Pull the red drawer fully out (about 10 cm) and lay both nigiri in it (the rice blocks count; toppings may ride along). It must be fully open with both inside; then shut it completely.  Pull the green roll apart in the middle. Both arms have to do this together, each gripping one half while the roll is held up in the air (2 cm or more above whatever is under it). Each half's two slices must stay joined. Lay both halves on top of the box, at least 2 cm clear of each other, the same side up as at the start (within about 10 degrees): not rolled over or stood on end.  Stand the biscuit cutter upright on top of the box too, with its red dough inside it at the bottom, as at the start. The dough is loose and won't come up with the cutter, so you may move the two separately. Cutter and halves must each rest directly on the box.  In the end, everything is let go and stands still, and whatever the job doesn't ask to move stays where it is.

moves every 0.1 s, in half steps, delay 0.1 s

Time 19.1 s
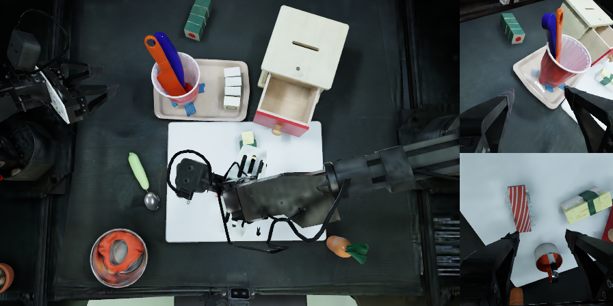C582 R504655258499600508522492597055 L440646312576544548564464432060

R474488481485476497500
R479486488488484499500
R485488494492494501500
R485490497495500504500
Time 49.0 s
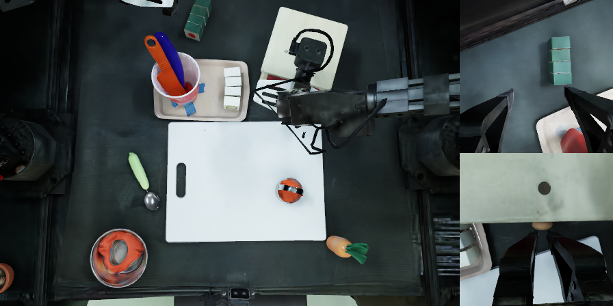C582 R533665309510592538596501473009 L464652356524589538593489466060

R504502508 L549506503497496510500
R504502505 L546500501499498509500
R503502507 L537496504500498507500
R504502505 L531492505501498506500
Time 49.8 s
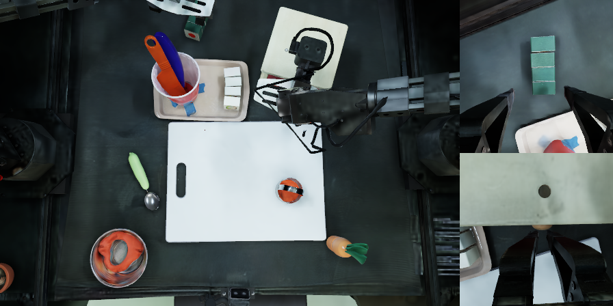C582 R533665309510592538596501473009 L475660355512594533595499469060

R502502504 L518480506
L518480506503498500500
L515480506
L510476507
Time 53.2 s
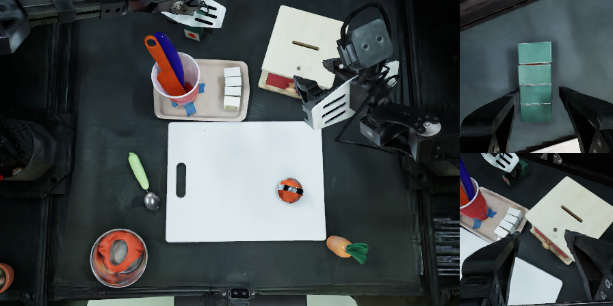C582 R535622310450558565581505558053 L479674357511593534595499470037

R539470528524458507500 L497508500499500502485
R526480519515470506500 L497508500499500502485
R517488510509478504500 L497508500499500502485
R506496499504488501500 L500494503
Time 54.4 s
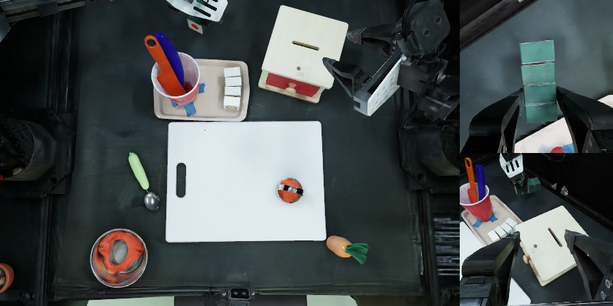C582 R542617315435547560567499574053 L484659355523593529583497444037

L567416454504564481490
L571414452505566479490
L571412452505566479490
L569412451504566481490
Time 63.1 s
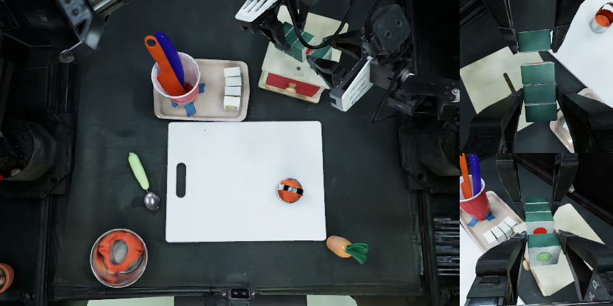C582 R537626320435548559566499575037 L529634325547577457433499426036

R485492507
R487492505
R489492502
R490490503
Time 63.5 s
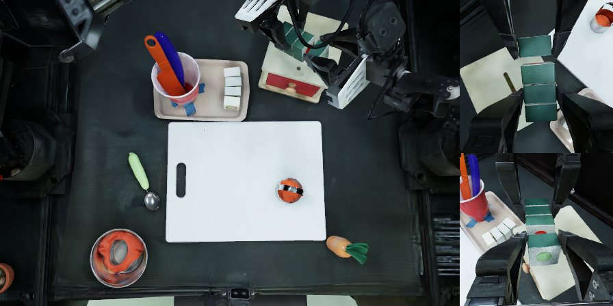C582 R535627321435548559566498575037 L529634326547577457433499426036

R492490501
R492488501
R492488501
R494492501
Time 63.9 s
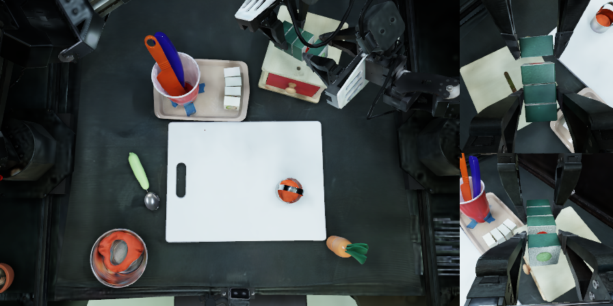C582 R535626321434547559566498575037 L529634326547577457433499425036

R497496500
hold
hold
R497500505500502500490
R494500508502504501490
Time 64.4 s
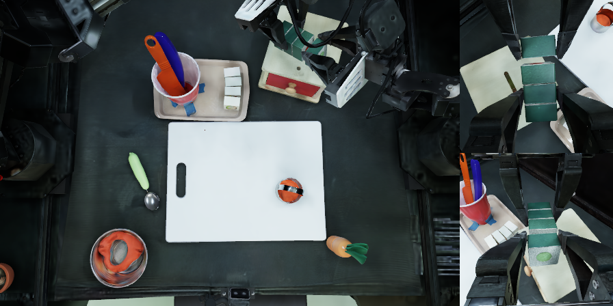C582 R534625321434547559566499575037 L529634326547577457433499425036

R493500510
R493502507
R491502509
R491502509 L502498497
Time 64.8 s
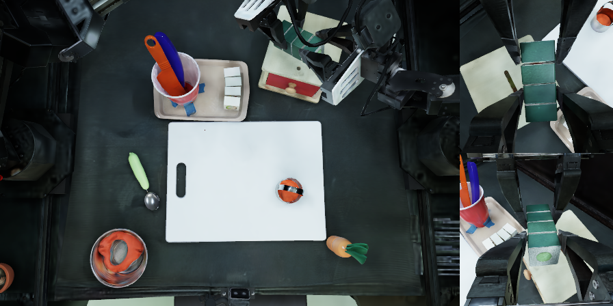C582 R533626323435546560568499574037 L528634327547577457434499425036

R494500505 L503500495
R494498501 L507498490
R496498499 L505498489
L507498490
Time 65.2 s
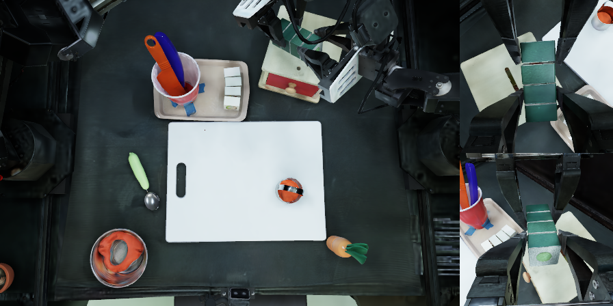C582 R533626323435546560568499573037 L528634327547577458434499425036

L507498490
L507498490
L507498490
L505498489
L507498490
L505498489
L507498490
L507498490
L505498489
R494500501 L507496490
R490500503 L507498490
R490500503 L507498490
R493498500 L507496487
R494498498 L509496484
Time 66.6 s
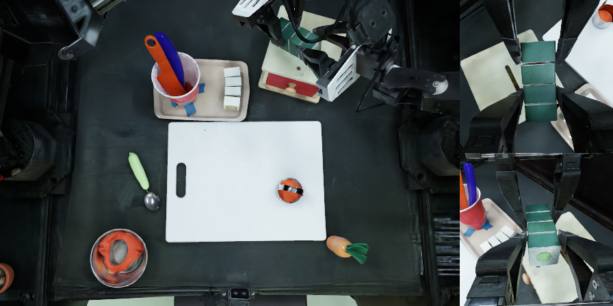C582 R532626324436546561568499573037 L527634328547578458434499425036

R496498499 L509496484
R497498498 L509494484
R498496496 L509496484
R500496493 L510496483
R504494491 L509496484
R508492489 L509496484
R509492487 L508496486
R510494485 L506498485
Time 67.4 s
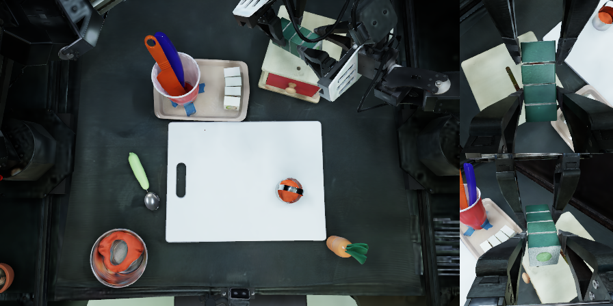C582 R533626324436547561568499573037 L528634328547577457434499425036

R510494485 L504500491
R511496488 L502500494
R510494493
R508496496
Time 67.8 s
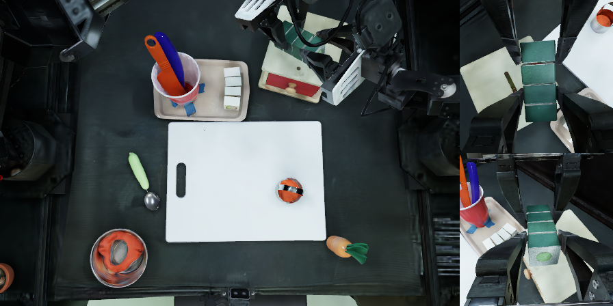C582 R534625322435547560568499574037 L529634326547577457433499425036

R507496497 L498502503
R507496497 L498500503
R507496497 L498500503
R506498499 L497502505
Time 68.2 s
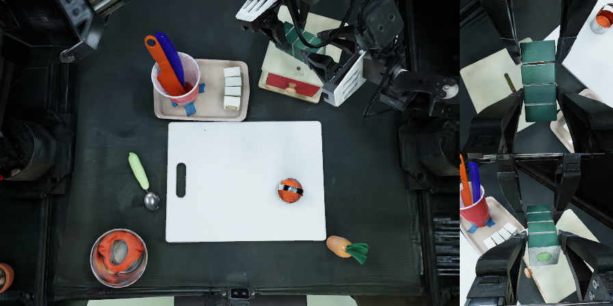C582 R534625321435546560567499574037 L529633325548577457433499426036

L495504507
L494504508
L494504508
L494504508
L494504508
L495504507
L495504507
L495502507
L495502507
R502500501500500500520 L495502507
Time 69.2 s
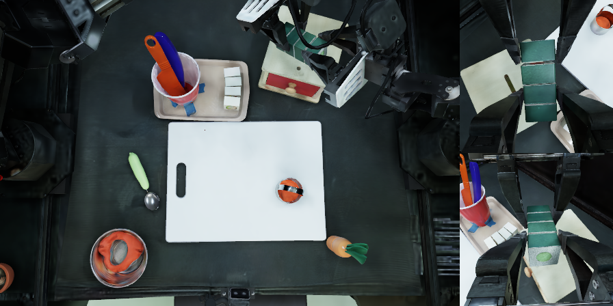C582 R534625321435546560567499574037 L530633325548577457433500425036

R499498502500500500520 L495502507
R502502501500500500515 L498500503
R498506496 L503494507
R496508495 L504492505
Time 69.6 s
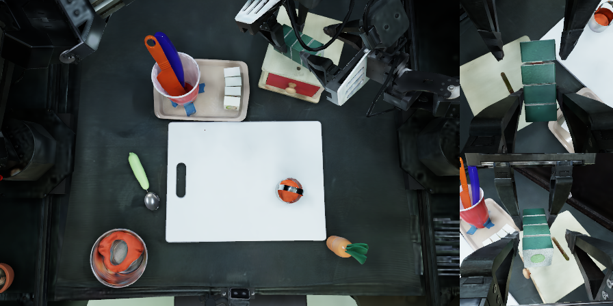C582 R535624322435545561568499573055 L529635325546577456433498426036

R498508496 L503492507
R498508496 L503492507
R497506498 L501492506
R499506502 L502496504
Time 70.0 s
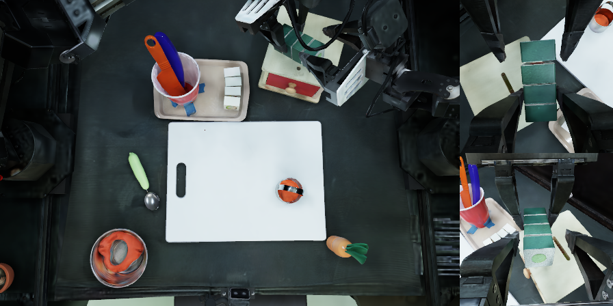C582 R535624322435546560568499574055 L529634325546577456433498426036

R497510505498498499500 L502496501
R493514507497496498500
R493516510496496499500
R493514510497496500500
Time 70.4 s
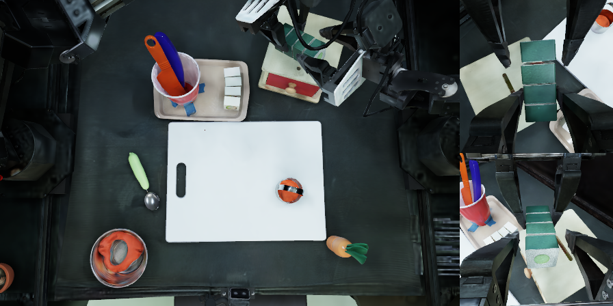C582 R533626322434547558566500575055 L529634325547577457433499426036

R495510507
R495510507498496499500
R494512505
R495508507
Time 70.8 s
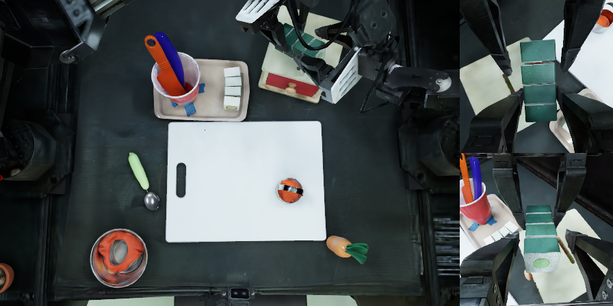C582 R532628323432548556564501577055 L529634325547577457433499426036

R497506505500498500500
R497504505
R499504504
hold
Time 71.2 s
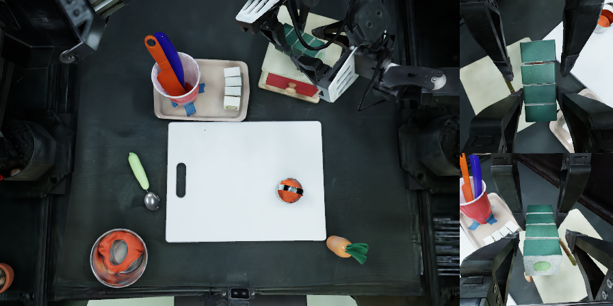C582 R531630324432548555563501577055 L529634325547577457433499426036

hold
hold
R502500501498500499465
R502500501497500500465
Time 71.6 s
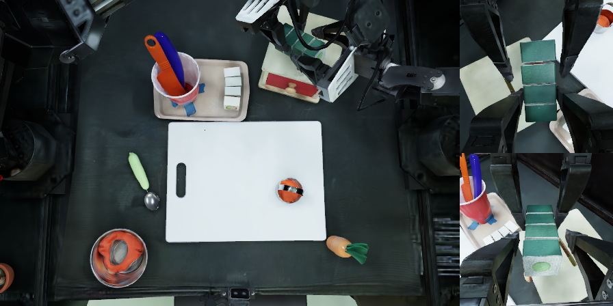C582 R531630324432548555563501577049 L529634325547577457433499426036

R502498501500500500477
R502498501500500500483
R502498501500500500483
R502498501500502500483
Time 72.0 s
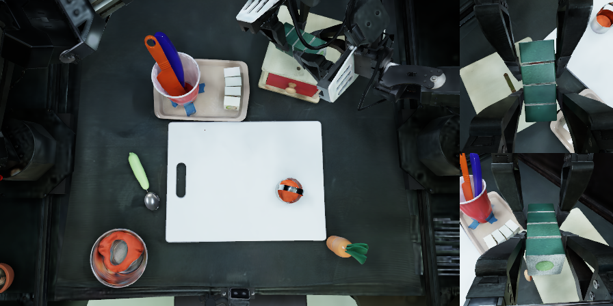C582 R531630324432549554563501578037 L529634325547577457433499425036

hold
hold
hold
hold
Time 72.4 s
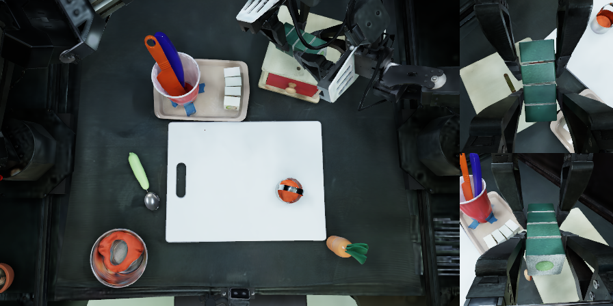C582 R532630323432549555563501577037 L529634325547577457433499425036

hold
hold
hold
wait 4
R497500498 L504498498
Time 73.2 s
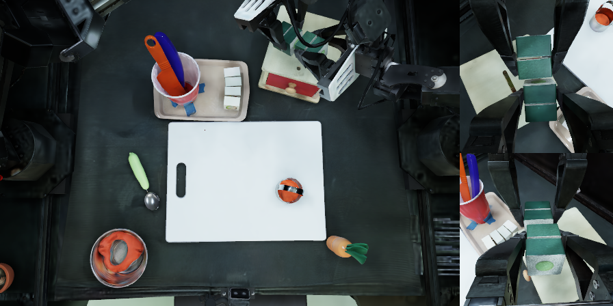C582 R532630324433549556564502576037 L528634326546577457433498425036

R495500497 L504500498
R495500497 L504498498
R497498498 L504498498
L503498495
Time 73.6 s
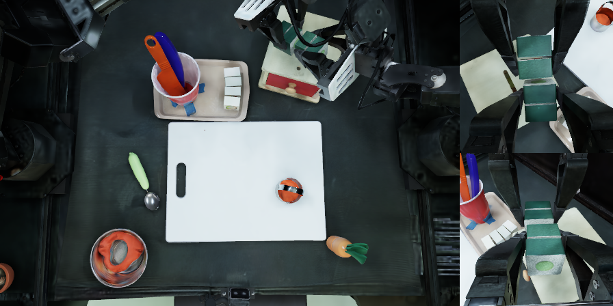C582 R532630324433549555564501577037 L528634326547577457434498425036

L502500497
L502498497
L502500497
R495500504
R491504506
R490506507500504500490 L502498497
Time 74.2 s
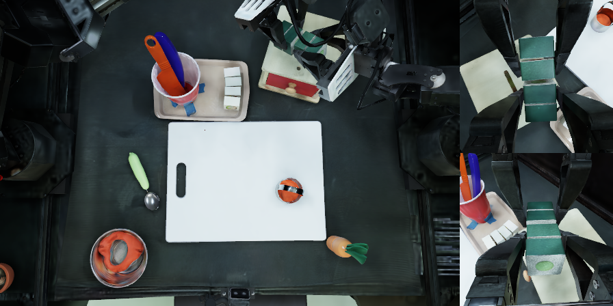C582 R531630324432549555563501577037 L528634326547577457434499425036

R490506510 L503500495
R493504507 L503498495
R494502501 L503498492
L504498491
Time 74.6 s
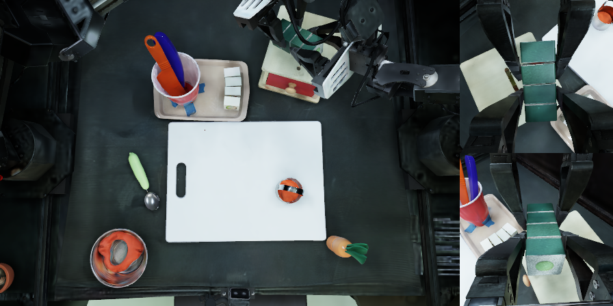C582 R530630326433548556565501576037 L528634327547578458434499425036

L504500491
L504500491
L504500491
R500502497 L504500491
R501502496 L504500491
R505500493 L503500492
R510498490 L502498494
R513498485 L498500496
R514498483 L492506501
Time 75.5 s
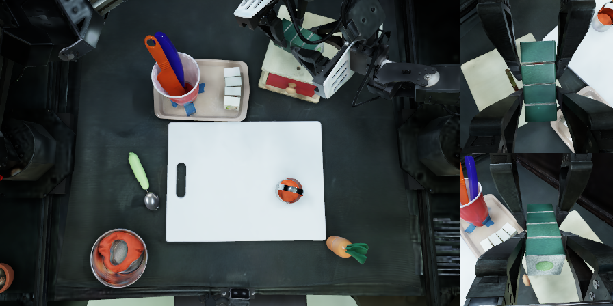C582 R531630325433549556565501576037 L528634327548577457434499425036

R517500483 L485508507
R518496486 L478512514
R516498492 L476512520
R517498493 L472516529503498507490
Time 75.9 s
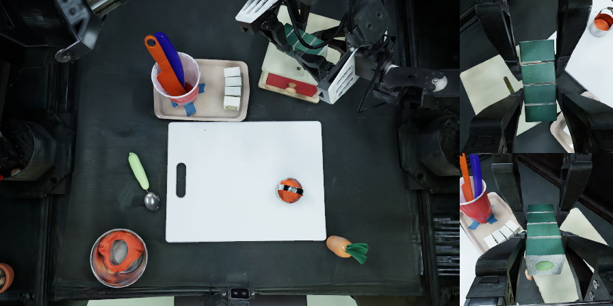C582 R532629322432549555564501577037 L530633324549575455433500426036

R520498492 L469520537503496507490
R521500495 L467520540503496507490
R520502500 L467520540504496508490
R514506498 L470514538504494508490
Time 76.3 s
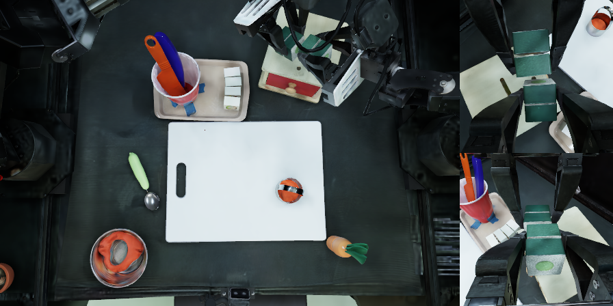C582 R533628321432548556565502576037 L529634323548575454431500427036

R510508497 L472508539504494505490
R508508496 L475508539504494505490
R508508496 L477508540504494505490
R508508499 L475508539504494505490
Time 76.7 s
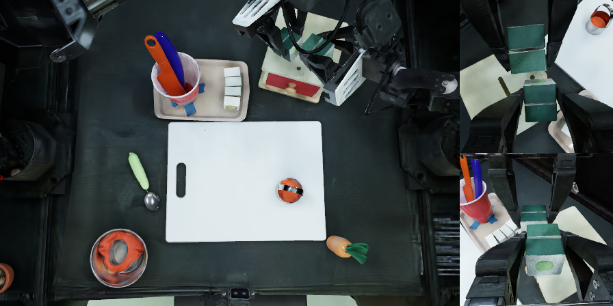C582 R534628322433548557565502576037 L528635324548576455431500427036

R505506496 L480506532502494504490
R502504497 L487504522
L494502508
hold
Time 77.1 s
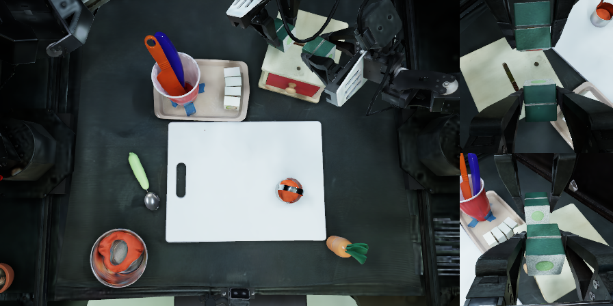C582 R535629322433549557565501576037 L525635329548577457434499425036

hold
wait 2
R501502498503504502490 L501502498500498503490
R504504501505508503490 L502502497504496505490
R512510504513514507490 L505504493506490512490
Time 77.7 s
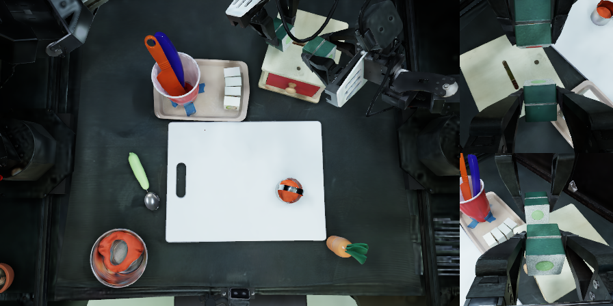C582 R535629321434547558567501575037 L525636329547578458435499424036

R517516507516520509490 L509504487510484514490
R519520508520522510490 L514502483511484515490
R520518510523524512490 L514502483513482517490
R522520511525526510490 L513502485514482518490
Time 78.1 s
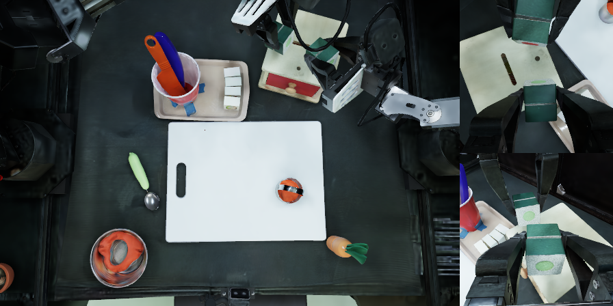C582 R538631322439538569575501566037 L525637328543584466442496418036

R523518509525526510490 L512506487513482519490
R523518509523526512490 L514510488513482519490
R523516509522526511490 L514520488512482521490
R517512507519520508490 L511524491510486517490
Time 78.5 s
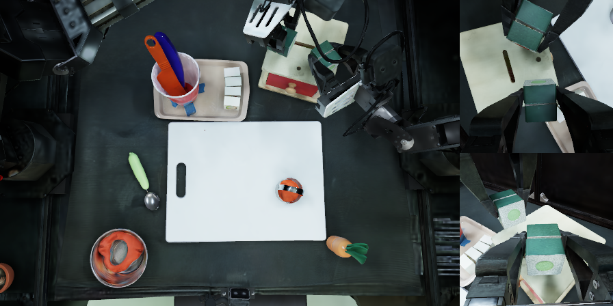C582 R542635323450523583586500552037 L526636326536591479454497411036

R513510507514514505490 L509522494506492512490
R508504506508508503490 L508520496503496507490
R505500503 L507518500
L507518500
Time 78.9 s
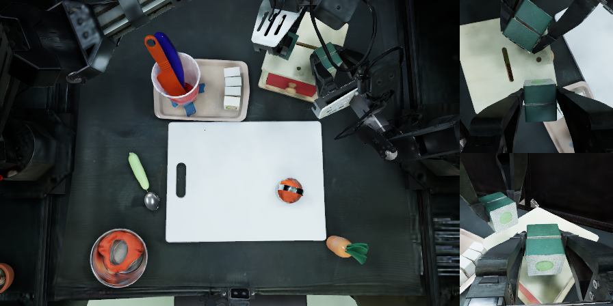C582 R543636324454517587588499547037 L527637325532593483457498410036

L507518497
L507518497
L505512496
L502506497
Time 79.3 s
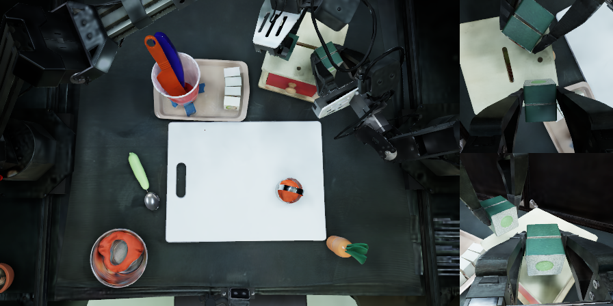C582 R543636324454517587589499546037 L527638325532593483458497409036

L502504497
hold
hold
hold
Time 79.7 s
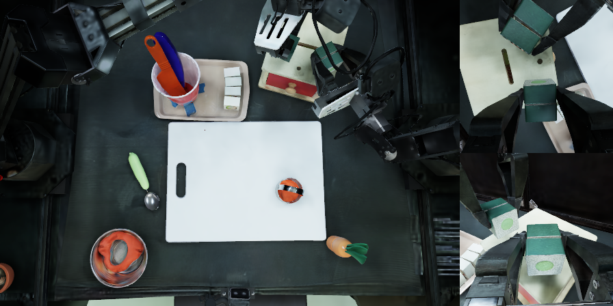C582 R543636324455516588589499546037 L528638325532593483458498409036

hold
R502506501 L498508499
R503512502 L497512498
R503522502 L496522499
R504530505 L497522498
R504530505 L497512500
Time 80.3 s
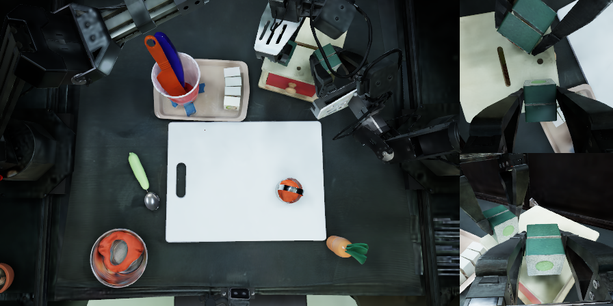C582 R543640324454517587589500546037 L527645325530594482459496409036

R505528506 L497504500
R504520505 L500502500
R501512506 L502504501
R501506506
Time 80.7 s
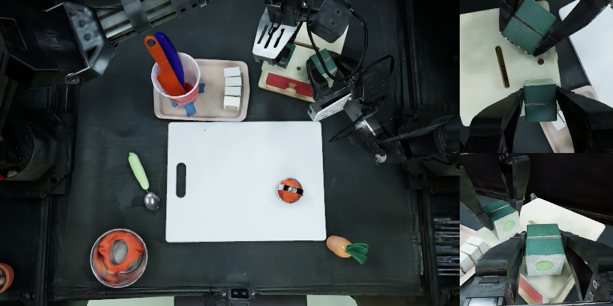C582 R543643324454517587588500547037 L527646325532593483459497409036

R504502505
R504504505
R504504505
R504504505
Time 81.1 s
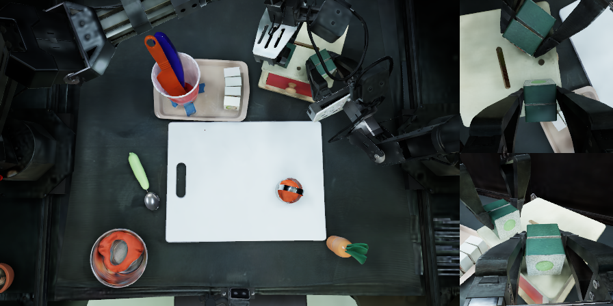C582 R543643324454516587588499547037 L527646325532593483458498409036

R502504504
R504504505498502499520 L499502502502500501521
R504504505498502499520 L499502502500500500521
R503502502498500499514 L498502499500500500515
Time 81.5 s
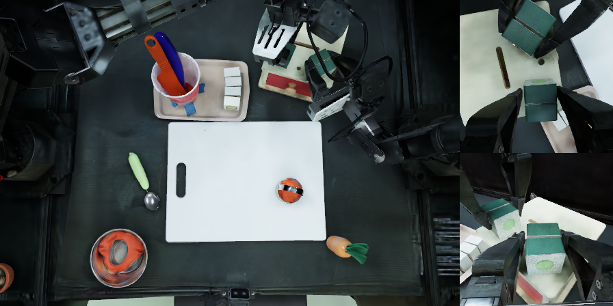C582 R543644324454517587588499547047 L527646325532593483458498409048

hold
R500496500
R498494499 L500496500
R498494499 L500496500
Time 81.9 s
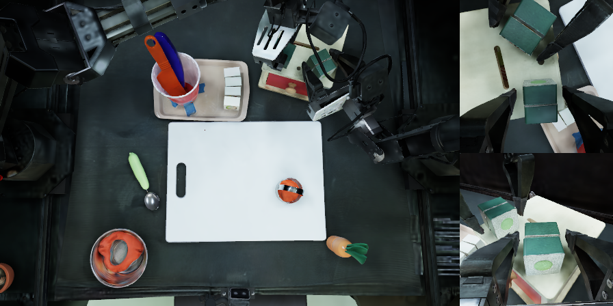C582 R543644325454517587589499547055 L527647325531593483458497409056

R500496500 L500496500
L502494501
L500494500
L502494501
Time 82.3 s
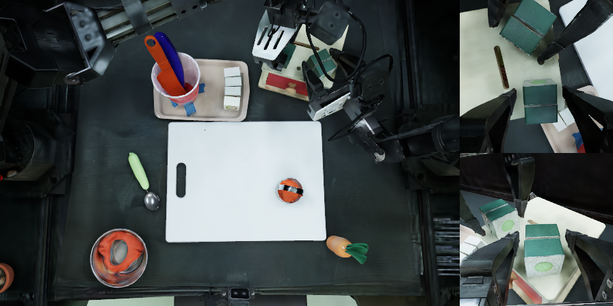C582 R543644325454517587588500547055 L527647325532593483458497409056

L502494501
L502494501
L502494501
L500496500
L502496501
L502496501
hold
L502496501
hold
L499488502
L500480503
L494460505
L487454508
L477450498500494500500
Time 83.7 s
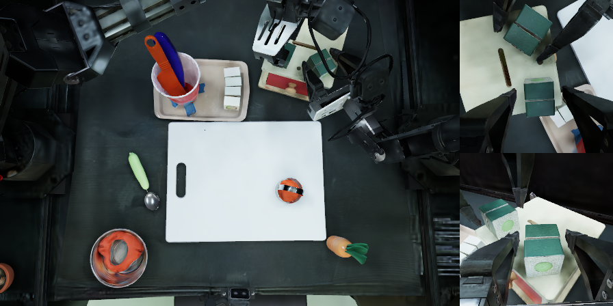C582 R543644325454517587588500547055 L527642325532593483457498410056

L472444487501492498500
L465458456501482496500
L463482424499476494500
R500492497 L465504391499472492500
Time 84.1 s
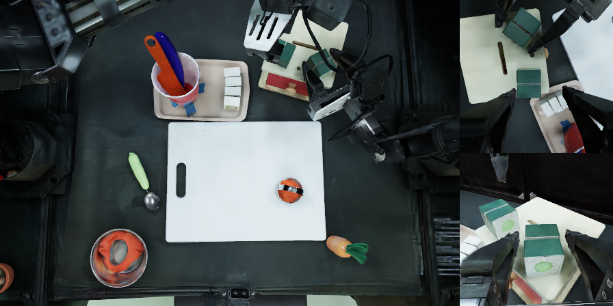C582 R543644325454517587588500547055 L522632319537592487467499406056

R498484496 L463520376500472490500
R500466490 L462538374501470491505
R502454484 L461546379501470491505
R499446467496494499500 L460552383501470491500
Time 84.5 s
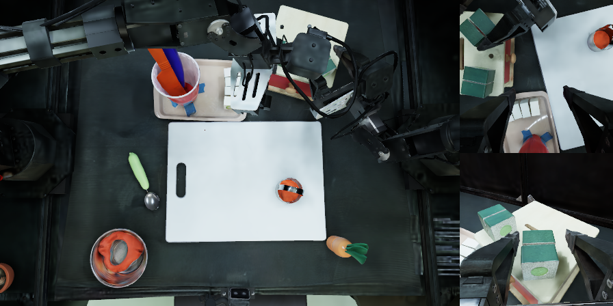C582 R544639324455517588589498545055 L516635297546589494486500401060

R497442453492490497500 L462552384501468491500
R487458425485480487500 L460554383504470491500
R478474403475472480500 L459554385506472492500
R467498381468464472500 L461554386506474492500
